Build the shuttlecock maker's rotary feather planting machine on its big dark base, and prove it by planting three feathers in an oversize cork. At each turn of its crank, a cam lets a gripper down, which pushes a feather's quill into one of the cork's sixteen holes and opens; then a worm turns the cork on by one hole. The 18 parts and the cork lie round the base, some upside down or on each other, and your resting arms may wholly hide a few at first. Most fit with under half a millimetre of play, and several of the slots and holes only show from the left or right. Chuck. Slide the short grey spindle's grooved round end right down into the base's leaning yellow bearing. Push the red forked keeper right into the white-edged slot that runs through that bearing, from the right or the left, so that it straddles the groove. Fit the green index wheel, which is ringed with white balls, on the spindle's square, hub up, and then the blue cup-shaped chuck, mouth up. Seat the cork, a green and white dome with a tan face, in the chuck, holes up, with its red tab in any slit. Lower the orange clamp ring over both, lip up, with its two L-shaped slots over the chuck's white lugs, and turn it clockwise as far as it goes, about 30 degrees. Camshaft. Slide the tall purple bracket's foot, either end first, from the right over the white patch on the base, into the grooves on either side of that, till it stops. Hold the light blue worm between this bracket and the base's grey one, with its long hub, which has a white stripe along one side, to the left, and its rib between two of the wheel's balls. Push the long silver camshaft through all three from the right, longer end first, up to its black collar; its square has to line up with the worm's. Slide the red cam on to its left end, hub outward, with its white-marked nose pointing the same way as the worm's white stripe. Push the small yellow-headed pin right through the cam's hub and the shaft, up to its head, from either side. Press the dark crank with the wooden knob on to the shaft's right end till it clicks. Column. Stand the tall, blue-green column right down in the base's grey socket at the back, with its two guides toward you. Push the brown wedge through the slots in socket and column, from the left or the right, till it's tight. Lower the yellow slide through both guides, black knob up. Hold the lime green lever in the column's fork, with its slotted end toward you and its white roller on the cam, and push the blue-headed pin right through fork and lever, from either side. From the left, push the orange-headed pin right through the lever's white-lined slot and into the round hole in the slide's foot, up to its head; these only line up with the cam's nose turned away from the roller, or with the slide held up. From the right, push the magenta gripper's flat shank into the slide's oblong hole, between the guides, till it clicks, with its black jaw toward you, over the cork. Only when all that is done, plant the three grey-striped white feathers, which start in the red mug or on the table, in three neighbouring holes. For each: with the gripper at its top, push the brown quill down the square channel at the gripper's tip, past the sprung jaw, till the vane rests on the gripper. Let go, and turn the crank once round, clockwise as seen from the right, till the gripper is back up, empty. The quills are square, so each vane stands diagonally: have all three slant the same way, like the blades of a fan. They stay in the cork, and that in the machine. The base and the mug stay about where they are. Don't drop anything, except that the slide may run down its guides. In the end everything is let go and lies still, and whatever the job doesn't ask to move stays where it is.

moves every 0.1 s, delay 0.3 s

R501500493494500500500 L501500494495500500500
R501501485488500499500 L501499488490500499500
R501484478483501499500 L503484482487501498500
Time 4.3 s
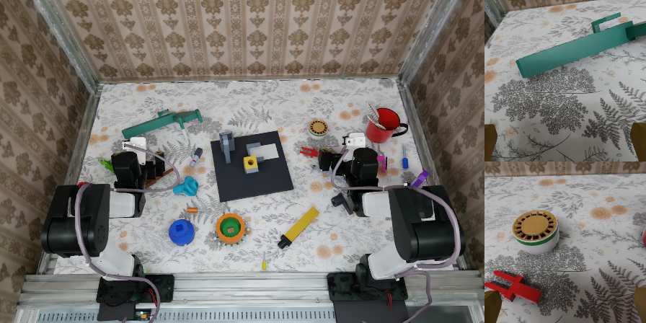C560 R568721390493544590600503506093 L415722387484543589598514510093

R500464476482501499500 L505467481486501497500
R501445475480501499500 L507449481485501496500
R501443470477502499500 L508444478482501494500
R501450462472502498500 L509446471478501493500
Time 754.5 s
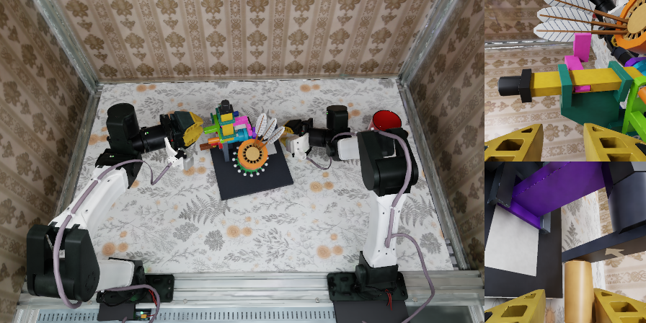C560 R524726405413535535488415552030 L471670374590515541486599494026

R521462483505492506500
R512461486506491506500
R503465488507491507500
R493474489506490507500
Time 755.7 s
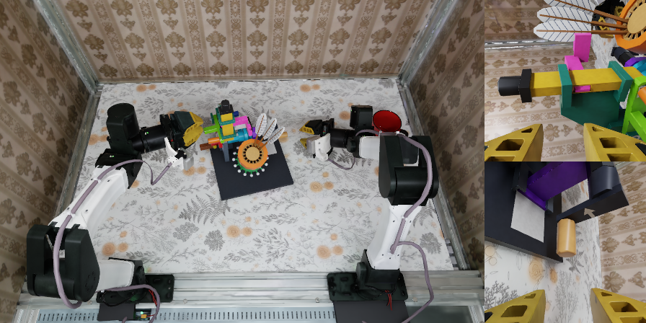C560 R538720400414536536488416553030 L471670374590515541486599494026

R499497501
R500498503
R500499503
R500499503
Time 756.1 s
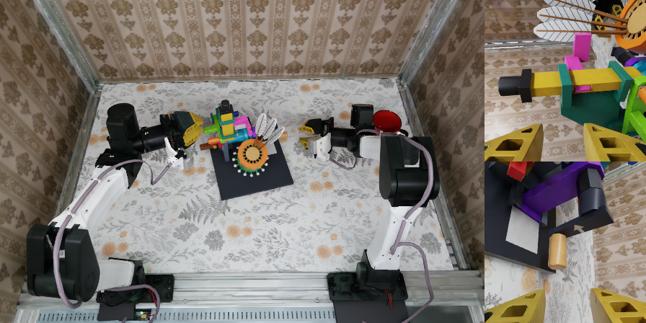C560 R536717399411532533489415551030 L471670374590515541486599494026

R500499503
R500499503
R500500503
R501500502
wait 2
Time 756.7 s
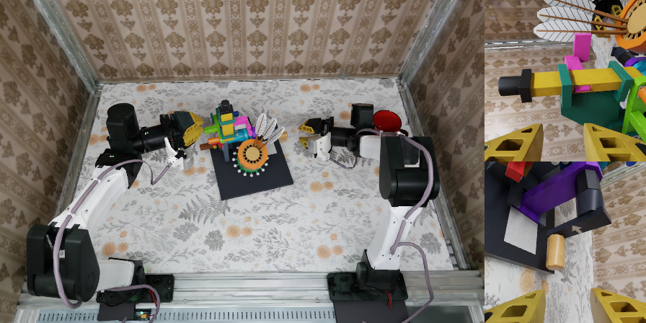C560 R536717399411531533489414551030 L471670374590515541486599494026

hold
hold
hold
hold
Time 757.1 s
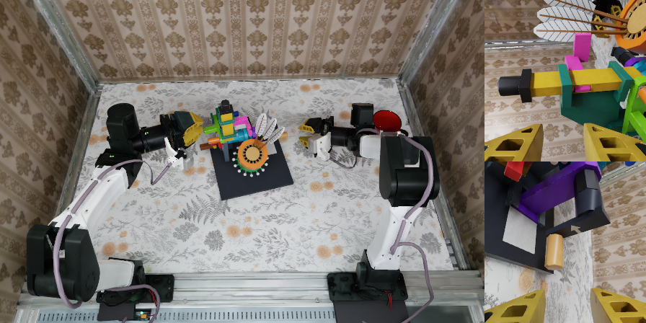C560 R536717399411531533489414550030 L471670374590515541486599494026

hold
hold
hold
hold
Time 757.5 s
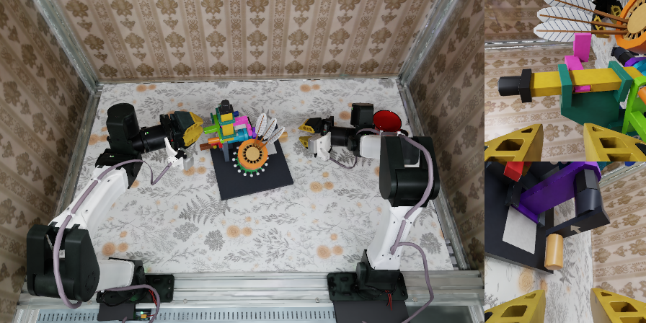C560 R536716399411531533489414550030 L471670374590515541486599494026

hold
hold
hold
hold
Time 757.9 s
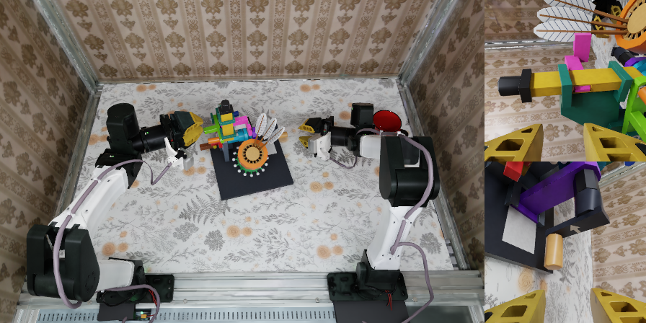C560 R536716399411531533489414550030 L471670374590515541486599494026

done
